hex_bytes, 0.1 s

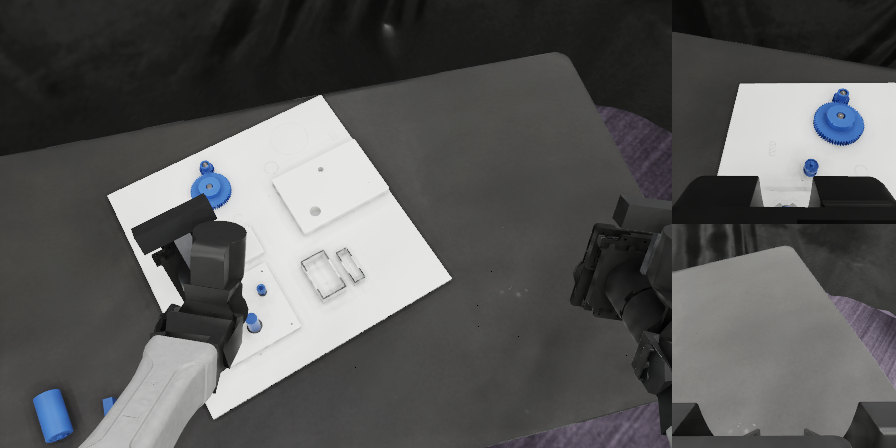R 322 650 229, 12 65 75, 99 -1 -15, 37. L -192 746 283, -43 55 71, 86 1 51, 6. Camera 780, 1 91 42, 100 -1 0

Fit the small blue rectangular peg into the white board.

8008008008008008007E38167F57FF81D8167F3B01
